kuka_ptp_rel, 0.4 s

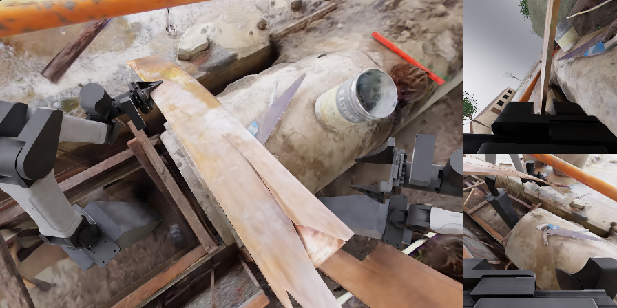R joints 0 73 72 -42 0 -1, 137 -213 409, 30 68 -67, 92 -39 1, 73. L joints 34 123 48 74 52 56, 465 322 269, 46 -89 0, -50 -26 -83, 4. Camera 73 182 884, 24 -14 -96, -4 -99 13

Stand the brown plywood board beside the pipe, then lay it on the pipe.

L: PTP_REL {A1 1.46, A2 11.99, A3 5.09, A4 4.04, A5 2.89, A6 9.47}
L: GRIP(0.0)
